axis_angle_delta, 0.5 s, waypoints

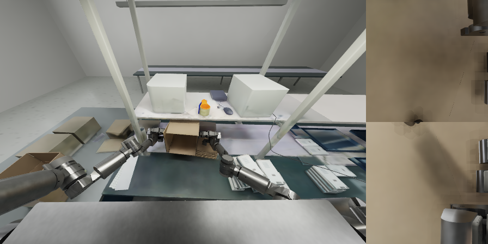R 605 -143 247, 26 95 18, -55 0 83, 59, tips -59 -57 142, -75 -126 141, -49 -141 138, -5 -90 65. L 630 123 249, 5 -98 21, 62 -13 -77, 62, tips -58 77 133, -69 144 127, -48 173 130, -11 105 32. Base. Camera 56 1 860, 76 0 -65, -1 -100 0

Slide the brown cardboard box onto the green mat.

right position: 0.0 0.0 0.0; rotation: 0.16 -0.71 0.69 0.6; gripper: 6.3; thumb: 0.0 0.0 0.0; middle: 0.0 0.0 0.0; ring: 0.0 0.0 -0.1
left position: 0.0 0.0 0.0; rotation: -0.74 0.00 -0.67 1.0; gripper: 6.1; thumb: 0.1 0.0 0.0; index: 0.0 0.0 0.0; middle: 0.0 -0.1 0.0; ring: 0.0 0.0 0.0
base: -2.4 0.1 0.0
